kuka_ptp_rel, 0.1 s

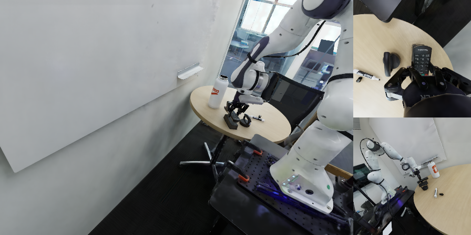R joints -21 24 -16 -140 19 163 -10, 303 361 60, -1 0 -100, -71 70 0, 50. Camera -687 171 581, 72 43 -55, 60 -77 19

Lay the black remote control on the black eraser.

PTP_REL {A1 -0.51, A2 0.41, A3 0.57, A4 0.06, A5 0.21, A6 0.44, A7 -0.10}
GRIP(10.3)
